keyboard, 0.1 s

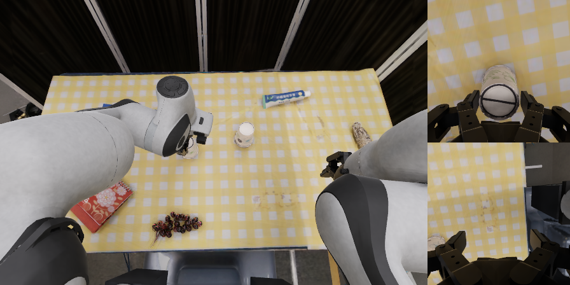R 258 544 88, -1 100 -4, -7 -4 -100, 85. L -89 769 303, 0 100 -1, -21 -1 -98, 56. Camera 853, 0 93 37, 100 0 0

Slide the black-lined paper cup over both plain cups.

L> f3
